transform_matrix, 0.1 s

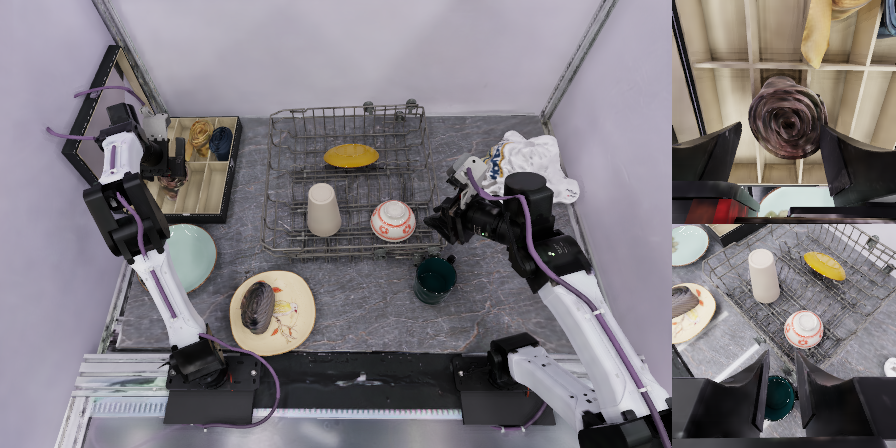R 248 -151 256, 60 70 -39, 75 -66 -1, 28. L 491 492 67, 46 -1 -89, -1 -100 0, 85. Camera -171 9 950, 50 4 -87, 1 -100 -4
right matrix: 0.261 0.752 0.605 0.248 0.285 -0.659 0.696 -0.151 0.922 -0.009 -0.386 0.256; gripper: 0.028
left matrix: 0.888 -0.013 0.459 0.491 -0.010 -1.000 -0.009 0.492 0.460 0.004 -0.888 0.067; gripper: 0.085

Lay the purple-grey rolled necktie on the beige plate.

left matrix: 0.886 -0.017 0.463 0.491 -0.014 -1.000 -0.010 0.492 0.463 0.003 -0.886 0.072; gripper: 0.081
